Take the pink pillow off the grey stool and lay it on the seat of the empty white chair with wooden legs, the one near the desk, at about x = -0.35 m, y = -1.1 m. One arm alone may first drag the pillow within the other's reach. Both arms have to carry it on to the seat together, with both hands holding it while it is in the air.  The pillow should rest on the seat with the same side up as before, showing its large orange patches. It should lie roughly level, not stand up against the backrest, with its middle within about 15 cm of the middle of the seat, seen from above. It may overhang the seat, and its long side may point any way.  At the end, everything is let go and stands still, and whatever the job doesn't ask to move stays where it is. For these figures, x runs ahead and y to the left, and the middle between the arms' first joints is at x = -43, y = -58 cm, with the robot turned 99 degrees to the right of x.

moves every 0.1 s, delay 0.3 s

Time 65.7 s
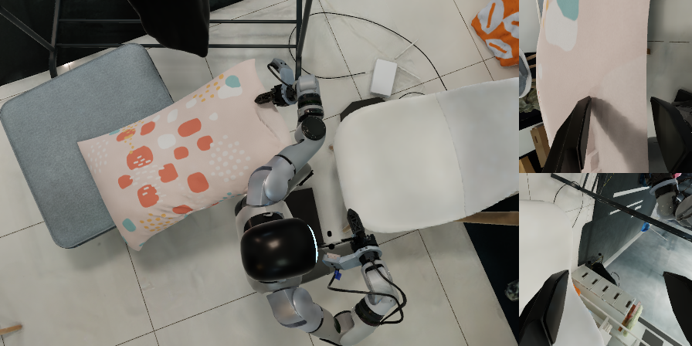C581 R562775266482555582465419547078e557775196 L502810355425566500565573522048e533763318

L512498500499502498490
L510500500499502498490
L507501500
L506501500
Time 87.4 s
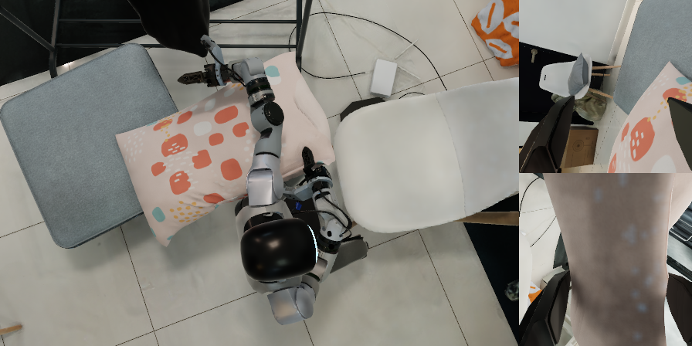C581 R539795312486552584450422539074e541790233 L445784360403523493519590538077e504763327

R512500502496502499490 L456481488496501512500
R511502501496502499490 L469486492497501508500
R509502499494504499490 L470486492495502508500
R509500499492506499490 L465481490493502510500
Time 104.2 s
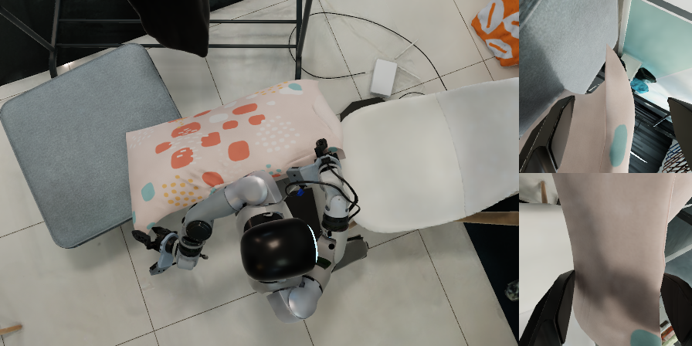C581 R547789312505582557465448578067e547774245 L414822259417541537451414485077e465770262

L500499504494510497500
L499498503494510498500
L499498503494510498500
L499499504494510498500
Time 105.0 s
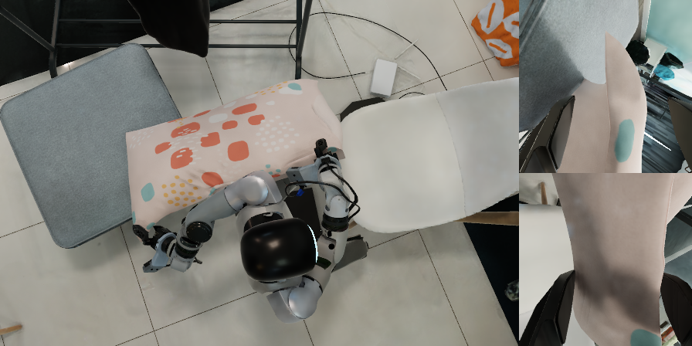C581 R547789312505582557465448578067e547774245 L415823262428550547444417503077e465770260

L493497507498503501500
L492497506499503502500
L495498504
L495497500
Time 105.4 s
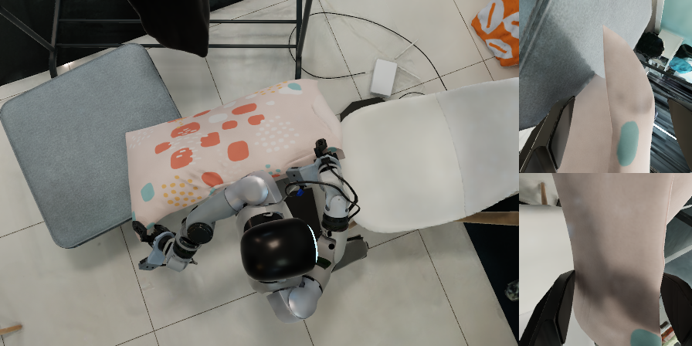C581 R547789312505582557465448578067e547774245 L414824264431553550444418510077e466770260

L496497503
L497496501e498499502
L497497501
L498498499
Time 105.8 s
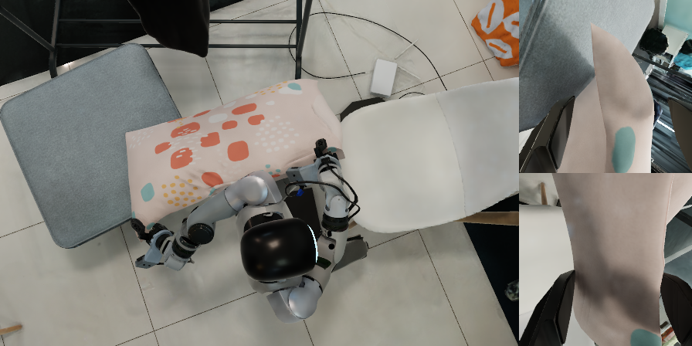C581 R547789312505582557465448578067e547774245 L413824264432554550444418512077e466770260

L498498499
hold
hold
hold
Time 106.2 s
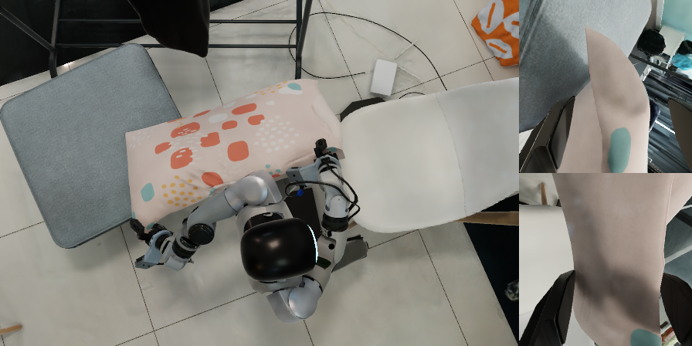C581 R547789312505582557465448578066e547774245 L413823265432553550444418511077e466770259

L501501500
L501502500
L502503500
L501502500
L501502500500500500492
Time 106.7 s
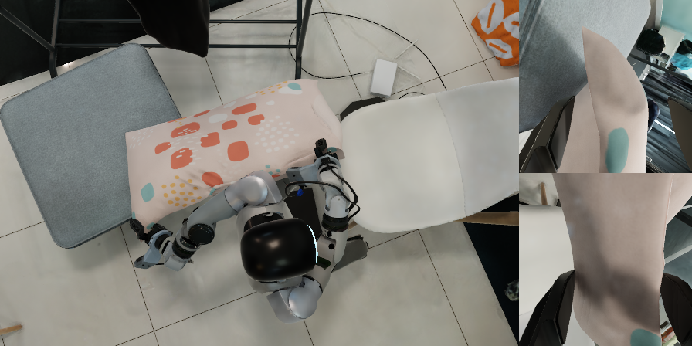C581 R547789312505582557465448578066e547774245 L413823265432553550444418511077e466770259

L501502500500499500492
L502503500500499500491
L503504499500500499495
L504505498499500499492
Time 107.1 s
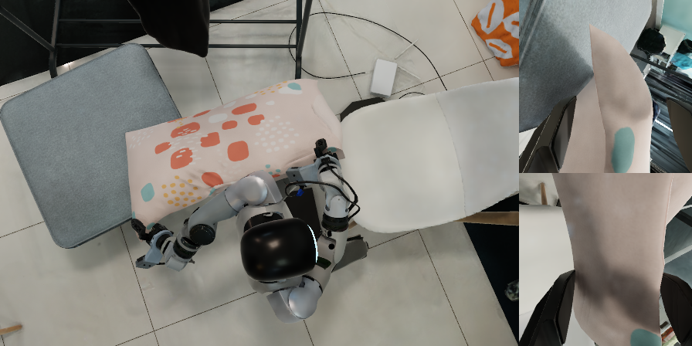C581 R547789312505582557465448578066e547774245 L413824265431552551445417511070e467771259

L502503500500501500494
L500502502500500500492
L501502499500500500495
L501502501500500500493
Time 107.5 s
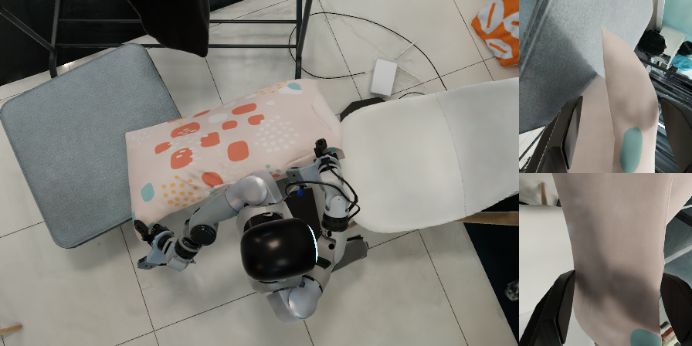C581 R547789312505582557465448578066e547774245 L414825265432553551444418511061e468772259

L501501501500500500495
L500501501500500500492
L500500501500500500492
L500500501500501500493
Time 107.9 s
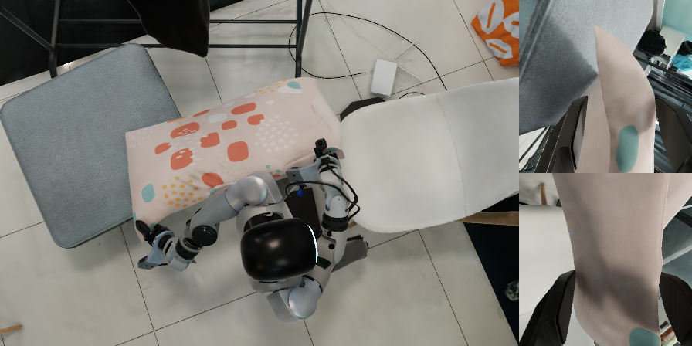C581 R547789312504582557465447578066e547774245 L414826264431553550444418510055e468772259

L500500501500501500504
R500499501501499499460 L500499502
R499499501501499500460
R499499501501500500460
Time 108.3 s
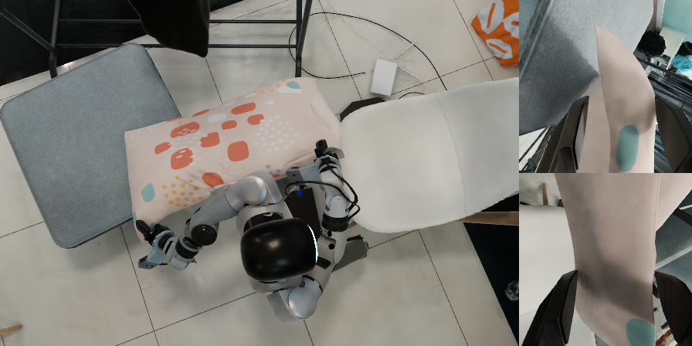C581 R547789312505582557466448578060e547774245 L414826264432553550444418511053e468772259

R500500500500500500460
R500500500500500500460
R500500500500500500460
R500500500500500500460
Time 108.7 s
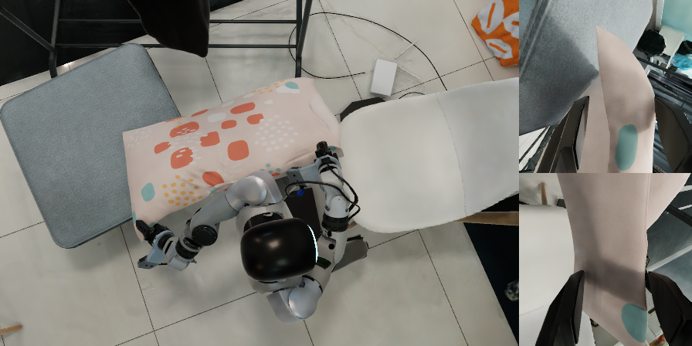C581 R547789312505582557466447578049e547774245 L414826264431553550445417511052e468772259

R500500500500500500460
R500500500500500500461
R502502498499501500474
R503502498498501500494 L499501498
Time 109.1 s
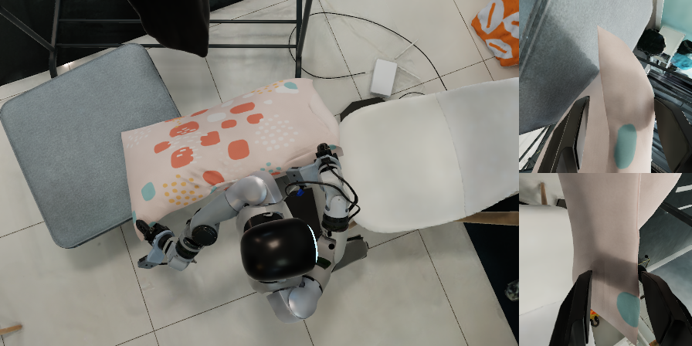C581 R546789313504581559464446577026e547774245 L414826265432553551444418511051e468772259

R502502498 L499500498
R502502499
R501502499
L499499500500499500490
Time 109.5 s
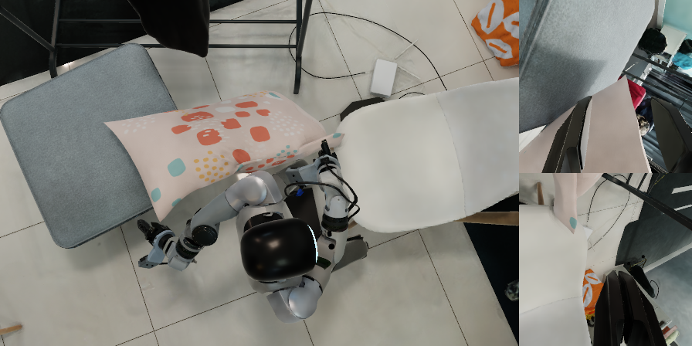C581 R546789313505581558464447577000e547774246 L415826265432553551444418511048e468772259

hold
L501500499500500500460
L501500498500500500461
L500500500500501500475
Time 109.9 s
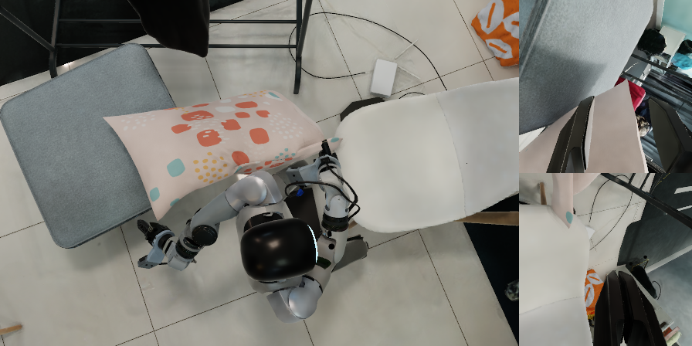C581 R547789312504582557464448577000e547774246 L414826265431552551445417510039e468772259

L499500503500500500495
L498499503
hold
L502500496
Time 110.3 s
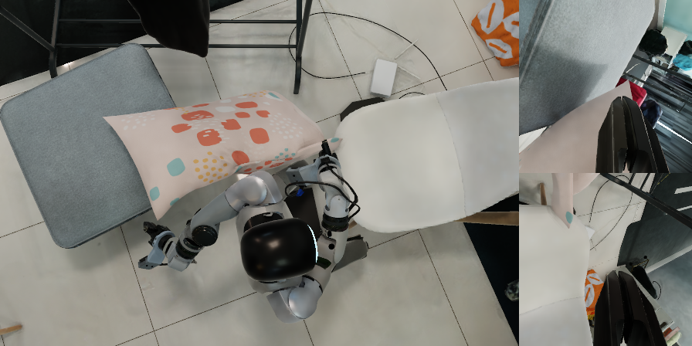C581 R547789312504582557465448577000e547774246 L414826265431552551445417511000e468772259

hold
Le501500499
Le503501497
Le503501497
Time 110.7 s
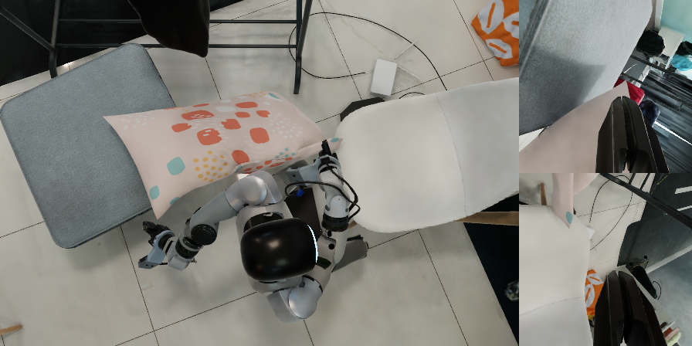C581 R547789312504582557465447577000e547774245 L414826265431552550445417511000e468772259

Le503501497
Le503502497
Le503502497
Le503502497
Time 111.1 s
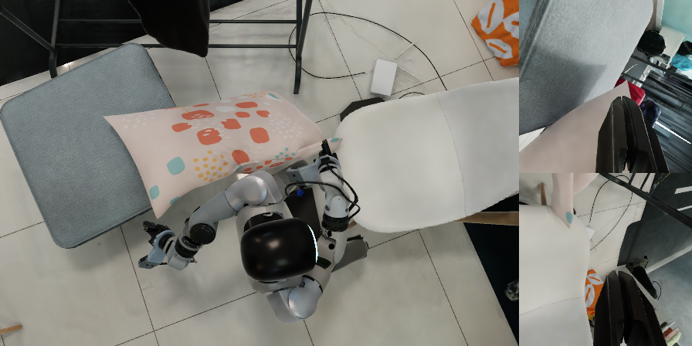C581 R547789312504582557465447577000e547774245 L414826264431553550444418511000e467772260

Le503502497
Le504502497
Le504502497
Le504502497
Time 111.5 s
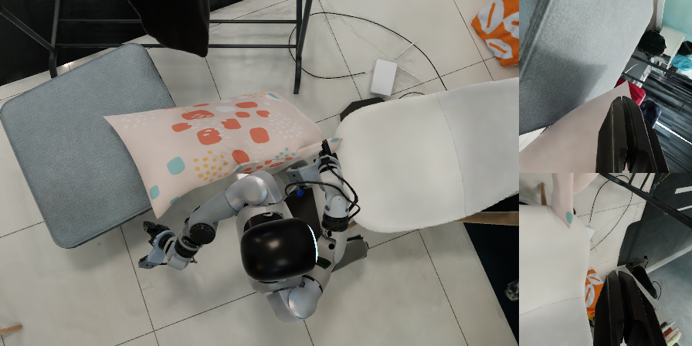C581 R547789312504582557465447577000e547774245 L414826264431553550444418511000e467772260

Le504502497
Le504502497
Le504502497
Le504502497
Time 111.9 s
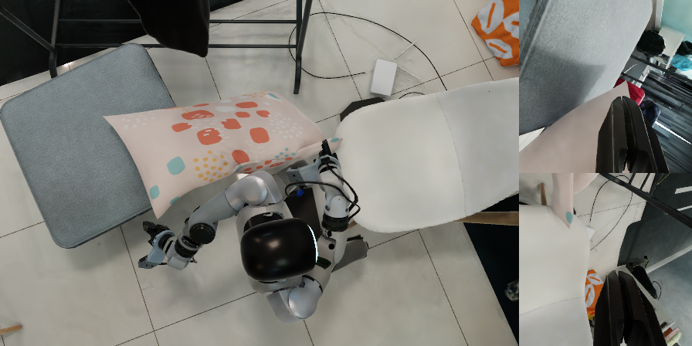C581 R547789312504582557465447577000e547774245 L414825264431553550445417511000e467772260

Le504502497
Le504502497
Le504502497
Le504502497
Le504502497
Le504502497
Le504502497
Le504502496
Le504502496
Le504502496
Le504502496
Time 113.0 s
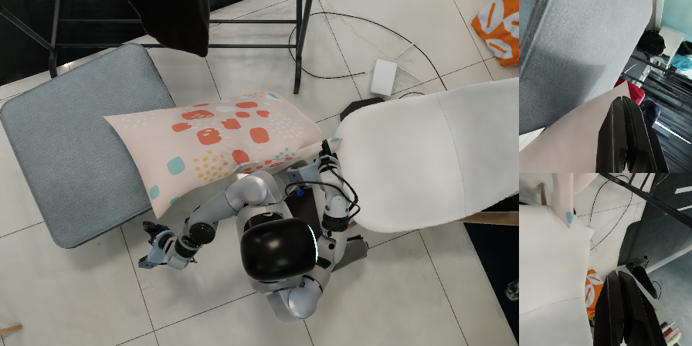C581 R547789312504582557465447577000e547774245 L414826265431553550445417511000e467772260

Le504502496
Le504502496
L501495492497496504514e489493512
L504491484494491509510e483491523
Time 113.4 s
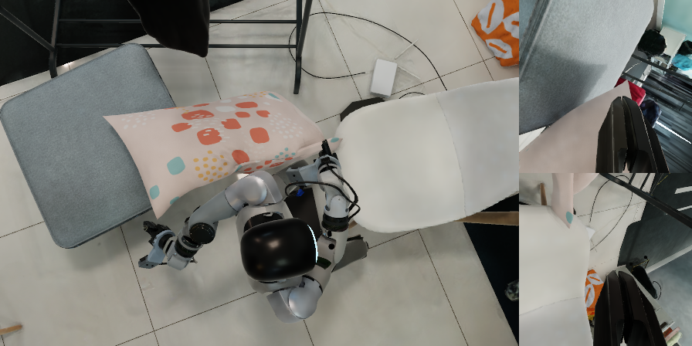C581 R547789312504582557465447577000e547774245 L414826265431553550444418511000e466771261

L508489475490487511517
L511488467488485512510
L511488470488486512517
L511488473489486512511
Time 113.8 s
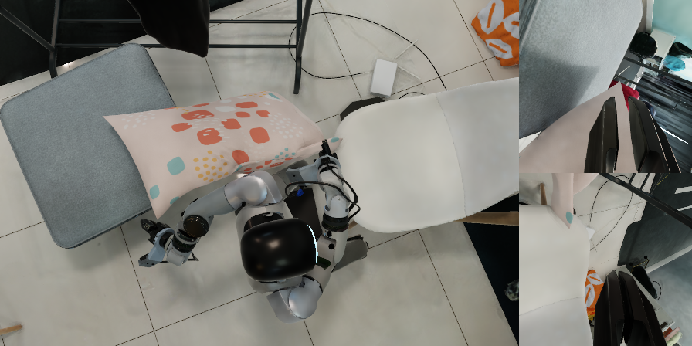C581 R547789312504582557465447577000e547774245 L414823263423547543452413509013e463770266

L511489478489486511517
L510487482489486512512
L511488491488486513519
L513488497488486513513
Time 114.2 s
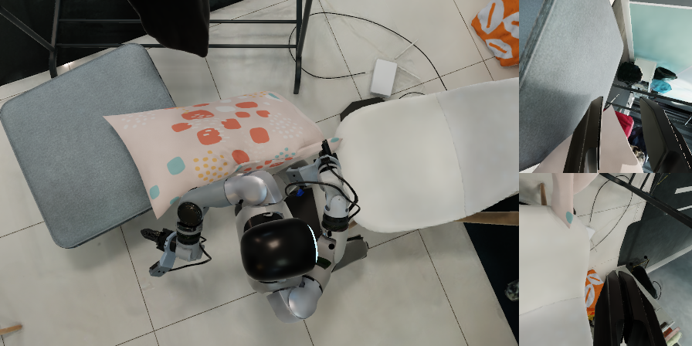C581 R547789312504582557465447577000e547774245 L417819255411538525463408511034e461769273

L513489503489486512520
L512491503490487510514
L511492504491489508507e505507526
L508495500494493505500e506508518
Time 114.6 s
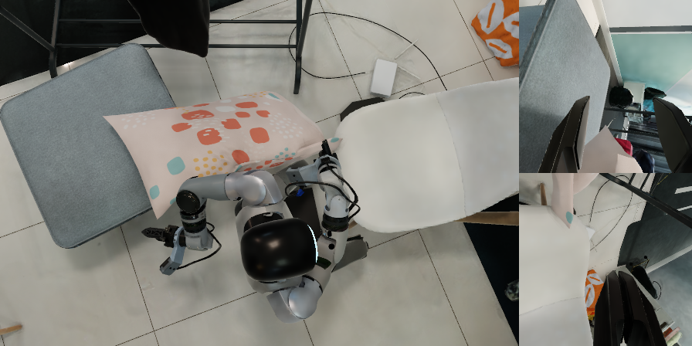C581 R547789312504582557465447577000e547774245 L420815256404526507476404516058e460770281

L505494499494495505513
L503492497494495505513
L505493501494495505508
L506495502495494504500
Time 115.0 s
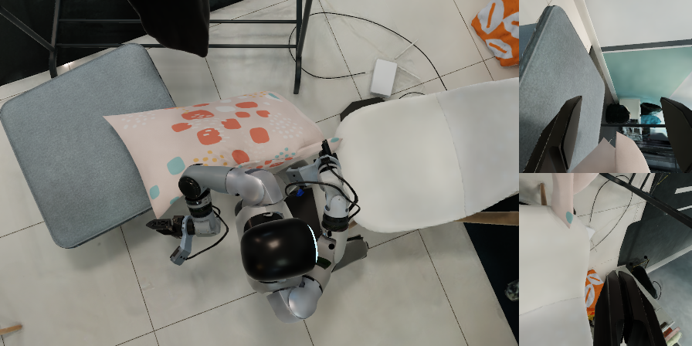C581 R547789312504582557465447577000e547774245 L423814259402519497481404519070e461772289

L506495502494495504500e509507517
L505496502495495504500e510508518
L503495498495497503500
L500493494496498502500
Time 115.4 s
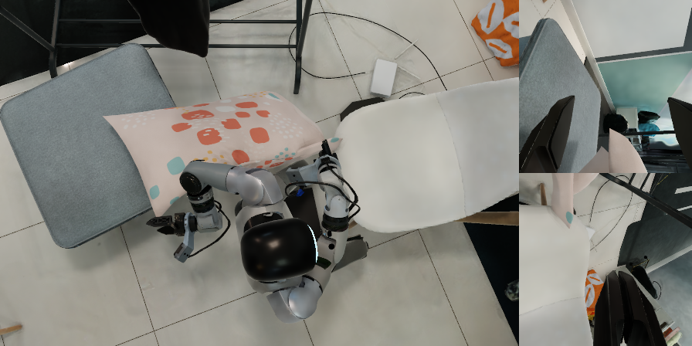C581 R547789312504582557465447577000e547774245 L424813261401513491485404522077e462772292

L500496495497499500500
L500497497
L500498497
L500498497
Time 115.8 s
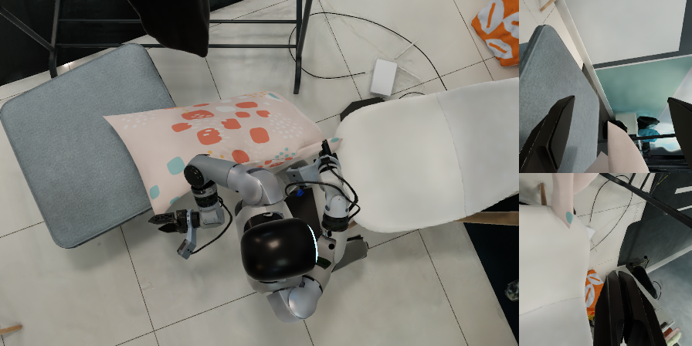C581 R547789312504582557465447577000e547774245 L425812261401511488487404523077e464774295

L500498498
L501499498
hold
hold
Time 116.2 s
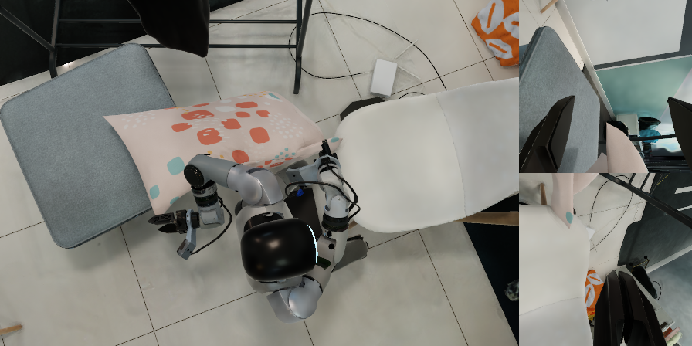C581 R547789312504582557465447577000e547774245 L425812261401511488487404525077e464774295

hold
L501504510500506498500
L501509520501512496500
L500510527501516495500
L499508528502517495500e510509509
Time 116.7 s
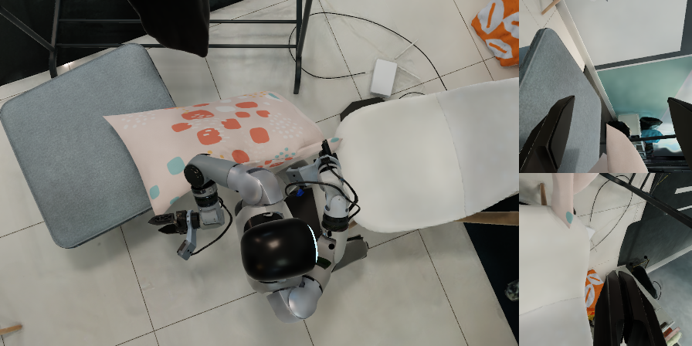C581 R547789312504582557465447577000e547774245 L425812261401511488486404525077e465774296

L499506527503516496500e512510510
L499504526503515496500
L499502522502513497500
L501503521502513497500
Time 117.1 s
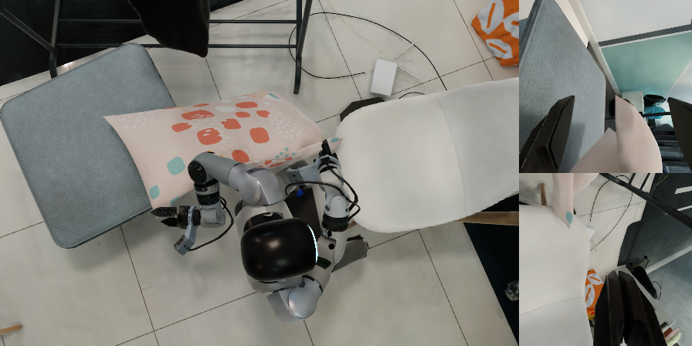C581 R547789312504582557465447577000e547774245 L427816270402519507484405527077e468777298

L501502514502509498500
L499499512502508500500
L499499510501506500500e510508502
L501500511501507500500
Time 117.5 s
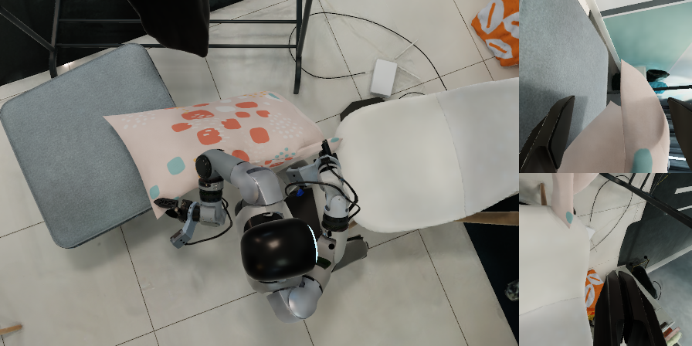C581 R547789312504582557465447577000e547774245 L427818277405523521483405527077e472780300

L499498507501504500500
L500500505501504499500
L502501507501505499500
L503503509501506498500e512509500
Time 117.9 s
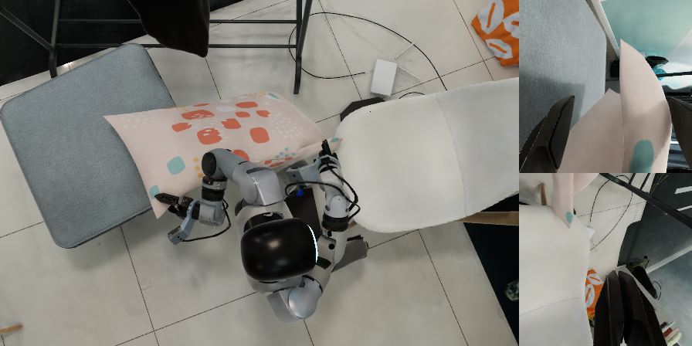C581 R547789312504582557465447577000e547774245 L427818280407523528485405527077e475782301

L502502508501505499500e512509501
L501501504
hold
hold
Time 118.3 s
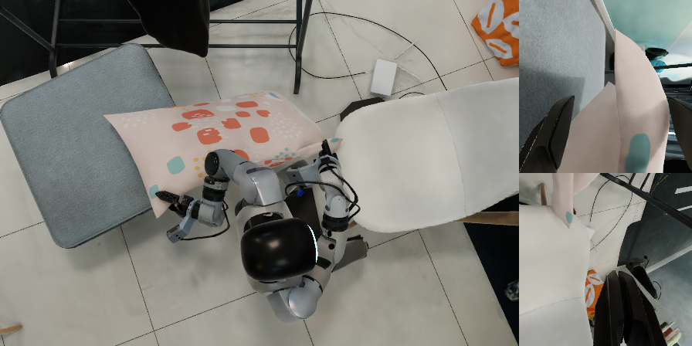C581 R547789312504582557465447577000e547774245 L428818282409524534485405527077e477784301

hold
hold
hold
hold
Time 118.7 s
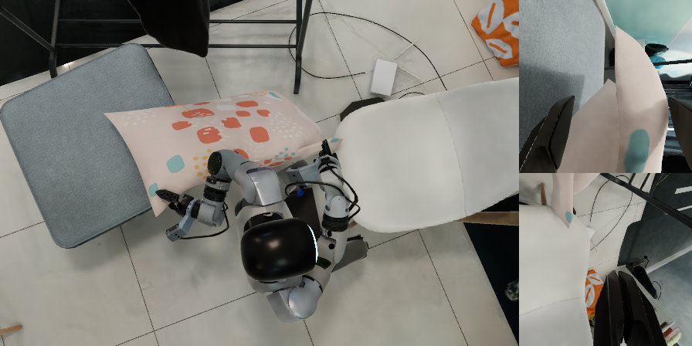C581 R547789312504582557465447577000e547774245 L428818283409524535485405526077e478785301

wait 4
L500500500500500499486
L500500500500500499486
L500501500500500499492
hold
hold
hold
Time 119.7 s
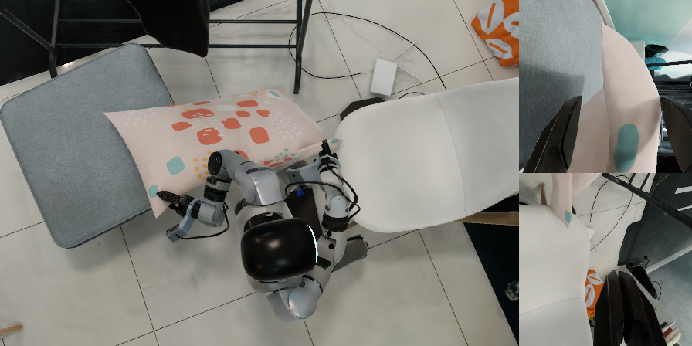C581 R547789312504582557465447577000e547774245 L428818282409524534485405526064e478785301

hold
hold
hold
hold
L500500501500500500494
L500499501500500500494
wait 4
